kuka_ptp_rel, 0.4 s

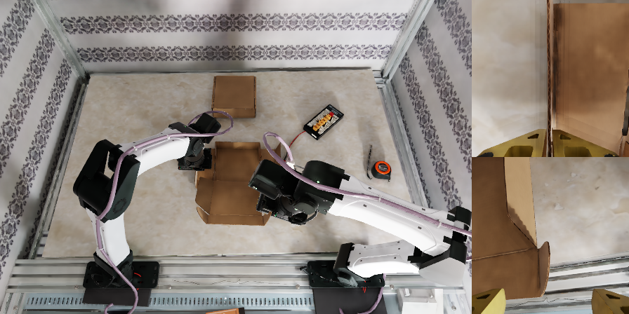R joints 64 69 70 -77 8 80, 117 -109 203, 24 16 -96, -26 -94 -22, 49. L joints -32 108 71 -43 -10 -32, 327 116 43, 25 6 -97, -2 -100 -6, 1. Camera -179 -23 966, 50 1 -87, 0 -100 -2

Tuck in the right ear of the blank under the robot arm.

R: PTP_REL {A1 1.69, A2 1.61, A3 -4.61, A4 4.21, A5 1.30, A6 -1.51}
R: GRIP(50.5)
L: PTP_REL {A1 0.00, A2 0.08, A3 0.00, A4 0.03, A5 0.00, A6 0.00}
L: GRIP(0.0)
